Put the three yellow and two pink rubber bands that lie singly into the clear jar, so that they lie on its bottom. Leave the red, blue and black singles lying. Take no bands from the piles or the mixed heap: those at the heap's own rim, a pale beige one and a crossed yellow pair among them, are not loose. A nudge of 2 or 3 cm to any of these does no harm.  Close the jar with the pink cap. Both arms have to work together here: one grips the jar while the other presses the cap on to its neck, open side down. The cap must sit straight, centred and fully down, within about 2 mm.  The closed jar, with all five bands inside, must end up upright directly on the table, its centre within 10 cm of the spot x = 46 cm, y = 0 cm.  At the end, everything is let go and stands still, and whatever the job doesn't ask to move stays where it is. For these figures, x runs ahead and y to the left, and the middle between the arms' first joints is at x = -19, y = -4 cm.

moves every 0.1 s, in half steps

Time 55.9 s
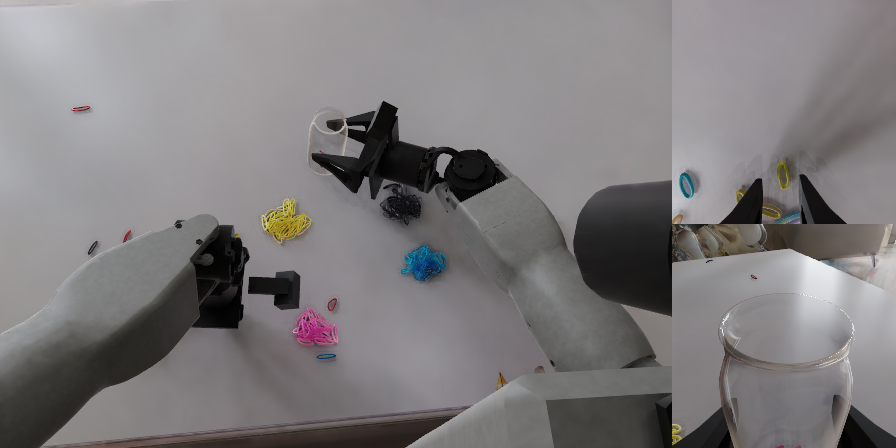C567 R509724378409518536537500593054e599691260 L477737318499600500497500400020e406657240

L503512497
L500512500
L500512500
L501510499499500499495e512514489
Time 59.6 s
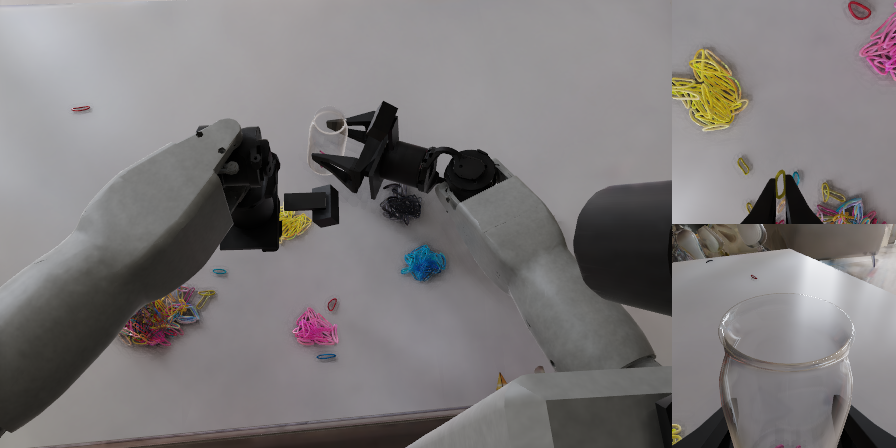C567 R509724378409518536537500593054e599691260 L491717338511599499501499400005e417663254

L521462553505496493500
L528458558503496494500
L535454568503496492500
L530456557506498492500
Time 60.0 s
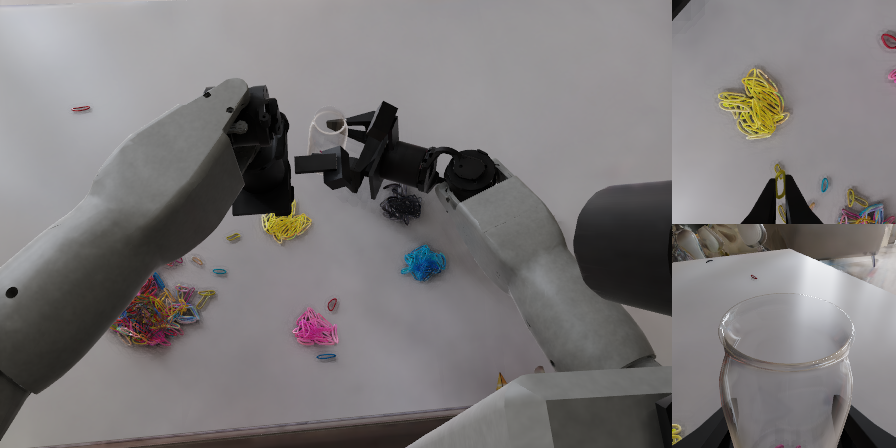C567 R509724378409518536537500593054e599691260 L494713346514599499504498400005e421664261

L526460552505498493500e513488547
L528462558503498494500e517484555
L529456574503496494500
L521456565506496495500
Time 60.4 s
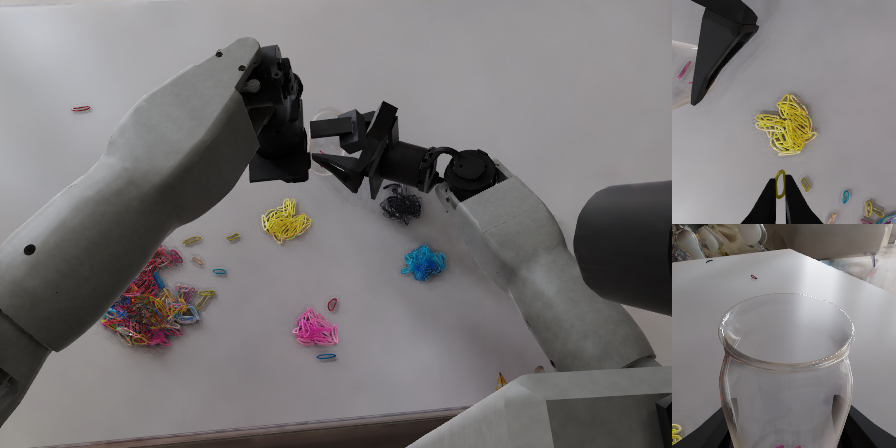C567 R509724378409518536537500593054e599691260 L500709354518598498505497400005e424663269

L531466558506496492500
L531476561503496492500
L536480570502496493500e537490556
L533474554503498494500e523484546
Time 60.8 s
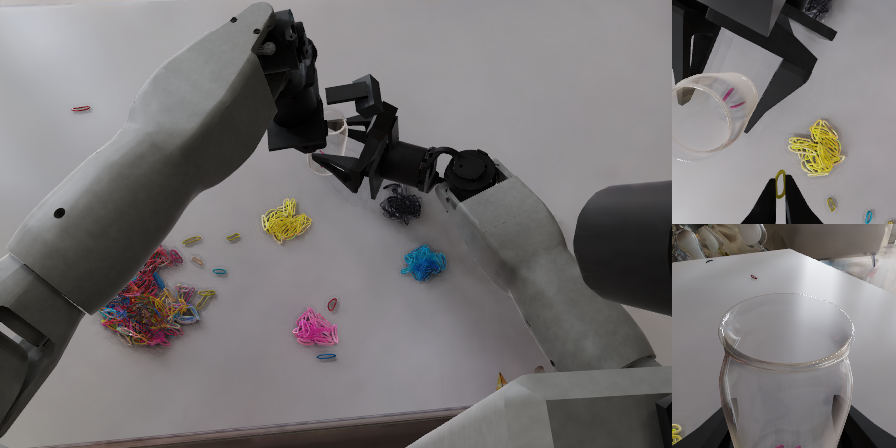C567 R509724378409518536537500593054e599691260 L505707364522597499508497400005e431663277

L527472562506498495500
L529482571506496492500
L523490558505496493500
L523500531
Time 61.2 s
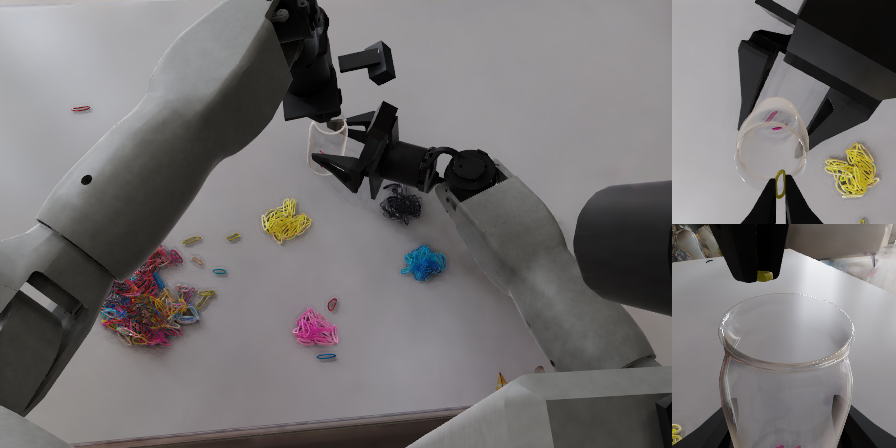C567 R509724378409518536537500593054e599691260 L511706375526597502510499400005e438663284

L515510519
L503520516
L499522511
L501510507501498499506e497498503
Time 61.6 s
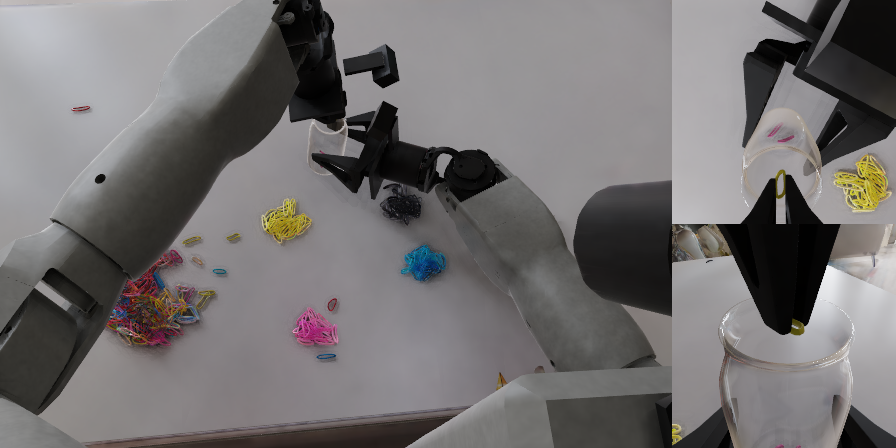C567 R509724378409518536537500593054e599691260 L513710377527596502509499400006e441664284

L500502506501498499506e496494504
L497472506
L495448507
L485442498501498501500
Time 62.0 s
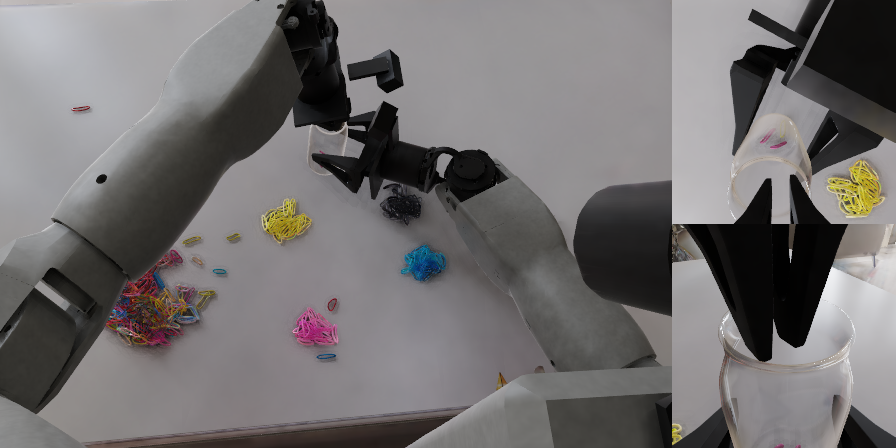C567 R509724378409518536537500593054e600691260 L514709375527596501509498400010e439664284

L471444489503498503500
L450468472502496509505
L437488463501494513505
L437498457499494511500
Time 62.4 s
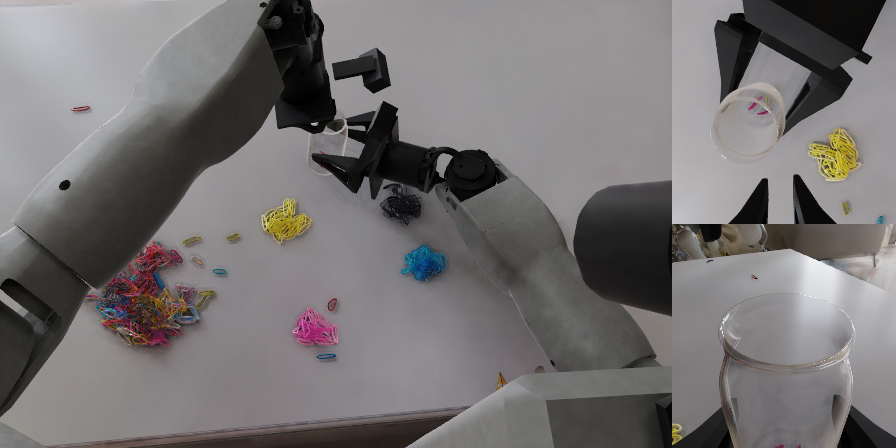C567 R509724378409518536537500593054e600691260 L508703370523597502511499401014e433661282

L441514453499494511500
L441520453501494513500
L443524455501494513500e451484461
L459514472500496508500
